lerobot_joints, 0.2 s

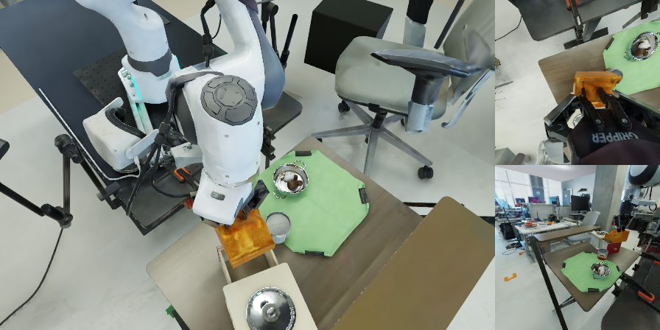R joints -15 16 1 -129 -2 145 3, 521 -128 191, -2 0 -100, 25 97 -1, 37. Camera 760 -299 810, -43 37 -82, 65 76 0
{"j1.pos": -14.6, "j2.pos": 16.1, "j3.pos": 0.9, "j4.pos": -129.3, "j5.pos": -2.1, "j6.pos": 144.6, "j7.pos": 2.8, "grip.pos": 41}

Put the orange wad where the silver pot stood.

{"j1.pos": -15.6, "j2.pos": 10.0, "j3.pos": 1.8, "j4.pos": -137.5, "j5.pos": -1.4, "j6.pos": 147.7, "j7.pos": -4.3, "grip.pos": 0}
